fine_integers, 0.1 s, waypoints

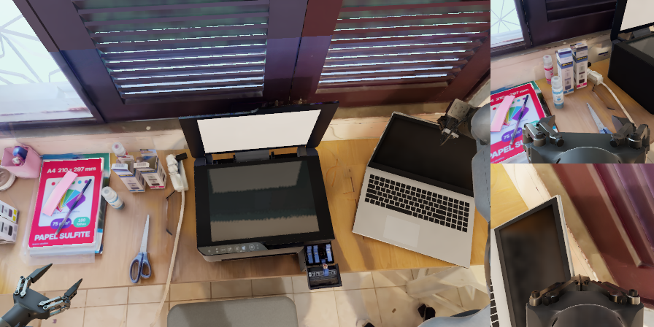R 668 -660 238, 51 -11 -86, 73 -48 49, 0. L 307 375 247, 72 -39 -57, -47 -88 0, 89. Camera 136 -53 1203, 41 -3 -91, -7 -100 0
66808,-66029,23808,23622,13496,5640,0,30740,37496,24719,25230,-6305,13159,8879

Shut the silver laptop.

61204,-63021,24247,23878,13798,5667,0,30677,37482,24654,25228,-6361,13102,8936
